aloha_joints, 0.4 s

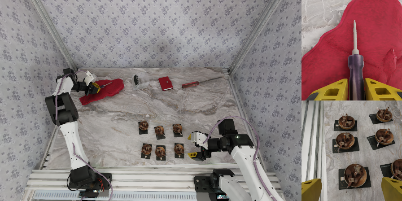R joints 1 52 35 -62 -51 -79, 144 -172 131, 11 77 -62, 99 -11 4, 66. L joints 19 147 125 -55 51 67, 544 370 41, 40 -67 -63, -82 -57 8, 17. Camera -82 12 868, 54 1 -84, 3 -100 1
[0.336, 2.573, 2.187, -0.953, 0.884, 1.168, 0.18, 0.010, 0.908, 0.617, -1.087, -0.895, -1.377, 0.71]

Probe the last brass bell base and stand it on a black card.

[0.336, 2.573, 2.187, -0.953, 0.884, 1.168, 0.00, 0.002, 0.935, 0.645, -1.177, -0.913, -1.406, 0.73]
